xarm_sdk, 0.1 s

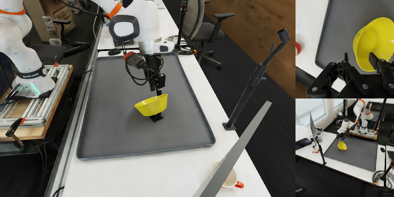R 636 -254 194, 11 -28 -95, -40 86 -30, 50. Camera 561 -776 674, 5 70 -71, 100 -8 0
arm.set_servo_cartesian([636.0, -254.4, 193.8, -162.3, -1.0, -155.4])
arm.set_gripper_position(484)

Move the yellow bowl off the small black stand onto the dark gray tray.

arm.set_servo_cartesian([644.5, -260.3, 193.1, -162.3, -0.2, -154.6])
arm.set_gripper_position(489)
